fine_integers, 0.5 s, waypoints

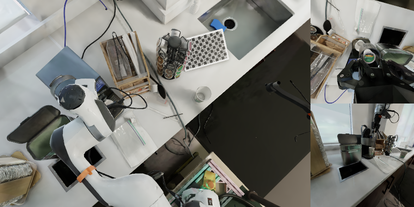R 665 41 355, 13 3 -99, -12 99 1, 48. Camera 395 -52 1188, 14 -13 -98, -66 -75 1
66504,4142,35533,-1737,30044,287,4837

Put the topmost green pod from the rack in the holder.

69632,5783,36235,-1906,30332,-31,856
